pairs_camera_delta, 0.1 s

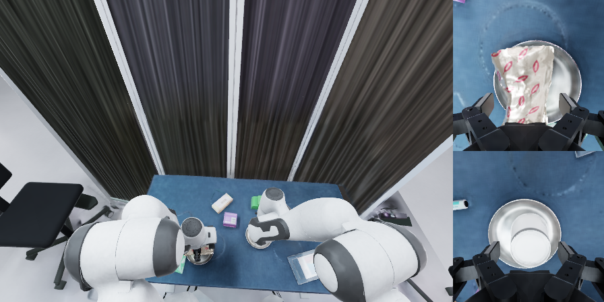R 172 389 1067, -3 69 72, -8 72 -69, 77. L -137 448 1038, -5 56 83, 12 83 -55, 85. Camera 1121, 3 -69 -72

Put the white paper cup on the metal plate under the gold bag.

R: position x=+1 y=+9 z=+6 rotation rx=+0.0 ry=+0.1 rz=+0.0 grip=-18 | L: position x=-4 y=+5 z=+22 rotation rx=-0.6 ry=-0.5 rz=-0.8
